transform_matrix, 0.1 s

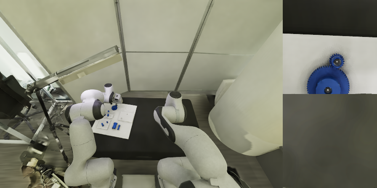R 332 -240 307, 1 0 -100, 2 -100 0, 78. L 653 246 75, 0 0 -100, -17 -99 0, 44. Camera -121 -32 1116, 66 -2 -75, -3 -100 0
right matrix: 1.000 0.018 0.012 0.332 0.018 -1.000 -0.001 -0.240 0.012 0.001 -1.000 0.307; gripper: 0.078
left matrix: 0.985 -0.170 -0.001 0.653 -0.170 -0.985 -0.002 0.246 -0.001 0.003 -1.000 0.075; gripper: 0.044

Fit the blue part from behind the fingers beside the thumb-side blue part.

left matrix: 0.981 -0.193 -0.001 0.614 -0.193 -0.981 -0.003 0.251 -0.001 0.003 -1.000 0.151
